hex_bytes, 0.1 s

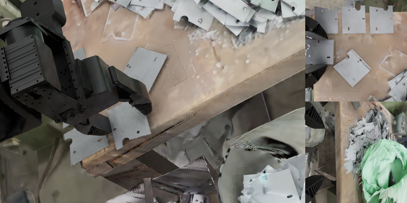R -50 585 298, -22 58 78, 96 0 27, 94. L -393 685 362, -3 99 12, 96 0 27, 57. Camera 702, -41 80 44, 89 45 0

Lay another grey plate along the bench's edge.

8008008008008008000007EE7ED82080E8057DC821
